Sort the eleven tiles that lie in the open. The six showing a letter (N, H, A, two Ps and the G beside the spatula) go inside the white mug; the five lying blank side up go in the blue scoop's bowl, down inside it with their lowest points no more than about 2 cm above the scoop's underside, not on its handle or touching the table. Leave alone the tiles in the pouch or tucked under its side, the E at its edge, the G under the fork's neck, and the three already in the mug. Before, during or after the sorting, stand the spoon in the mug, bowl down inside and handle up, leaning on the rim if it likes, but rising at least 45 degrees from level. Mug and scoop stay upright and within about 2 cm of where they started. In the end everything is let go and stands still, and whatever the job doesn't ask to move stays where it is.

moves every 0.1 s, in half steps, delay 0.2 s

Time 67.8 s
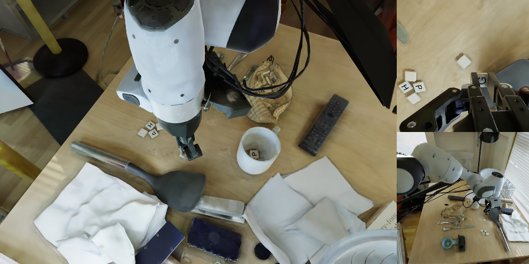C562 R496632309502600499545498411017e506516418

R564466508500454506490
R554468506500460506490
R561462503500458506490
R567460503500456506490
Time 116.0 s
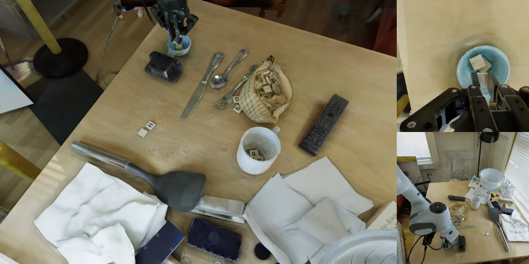C562 R485641398499600500590500456017e499479455

hold
hold
hold
hold
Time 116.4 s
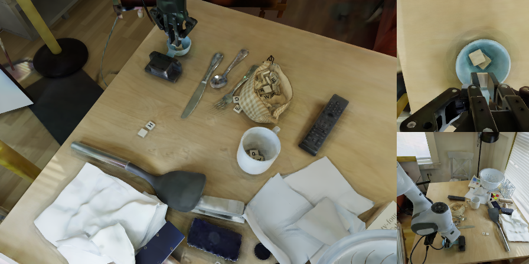C562 R484642397499600500589501455017e499480453

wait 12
R501498502500500500514
R501498502500500500508
R502498500500500500508
R500498500
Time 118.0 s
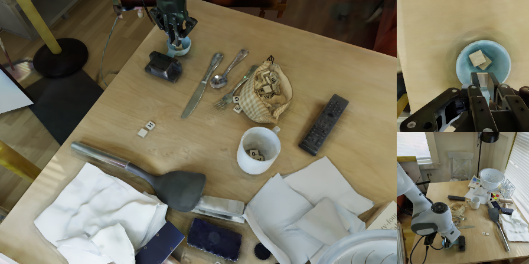C562 R484642397499600500589501455021e499480453

hold
hold
hold
hold
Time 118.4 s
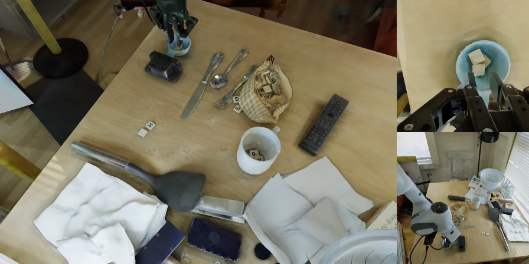C562 R485641397499600500589500455024e498480455

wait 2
R500476500
R499452498
R491426471502502500512
R486410443502506499512
R480430418500508500508
R475458403500508500500
R472490400503506503500
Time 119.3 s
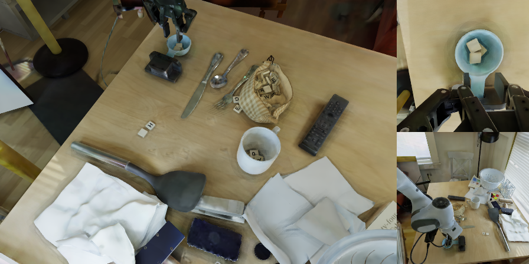C562 R483633393500600499590500456036e498477460

R475510421505506503500
R472524416506508501500
R471532412506508501500
R468534399506508501500
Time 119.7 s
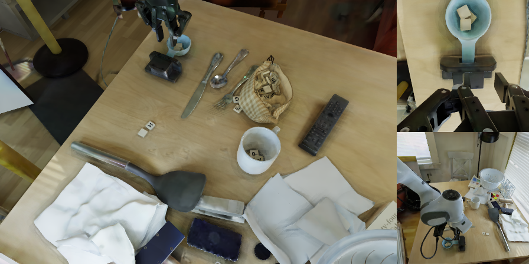C562 R481627381500600498589499455036e498477460

R475532413506504500500
R478532410506504500500
R477532405
R475532397
